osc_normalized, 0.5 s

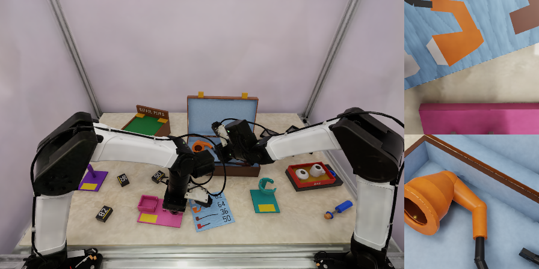R 388 -48 87, 69 41 -60, 55 -83 7, 31. L 179 104 34, 2 13 -99, -99 13 0, 49. Camera -172 28 638, 76 -1 -65, -1 -100 1

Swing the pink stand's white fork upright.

[0.000, 0.000, 0.000, 0.000, 0.000, 0.000, 0.32, 0.021, -0.036, 0.029, -0.034, -0.027, 0.006, -0.10]
